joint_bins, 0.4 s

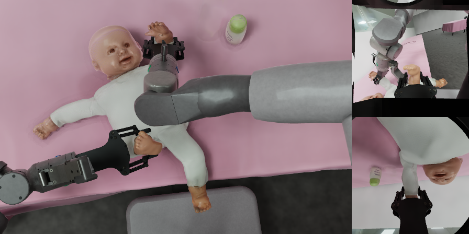R joints 87 0 -118 -77 -39 18 64, 543 31 134, 69 -8 -72, 15 99 4, 43. L joints 0 72 38 -110 -44 -29 -39, 305 89 215, 19 -98 -10, -97 -17 -19, 41. Camera 185 51 1018, 20 -3 -98, -13 -99 0

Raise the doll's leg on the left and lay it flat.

119 114 150 185 165 101 142 127 148 137 128 112 185 111 175 123
